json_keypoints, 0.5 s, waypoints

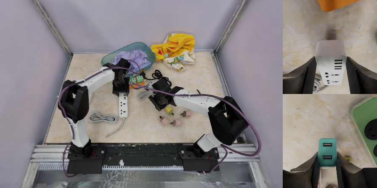R 257 -98 53, 32 29 -90, 68 -74 0, 26. L 337 121 66, 19 -3 -98, 1 -100 3, 49. Camera -112 -22 857, 49 3 -87, 0 -100 -3
{"right": {"points": [218.5, -133.6, 160.9, 241.3, -81.2, 52.9, 272.7, -115.3, 53.0]}, "left": {"points": [314.0, 124.0, 183.6, 337.0, 86.1, 66.8, 336.4, 155.5, 64.8]}}

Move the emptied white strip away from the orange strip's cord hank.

{"right": {"points": [230.3, -140.0, 203.8, 232.5, -73.2, 98.0, 288.9, -116.6, 95.7]}, "left": {"points": [352.5, 148.6, 233.3, 361.3, 85.4, 126.2, 402.7, 138.3, 119.7]}}
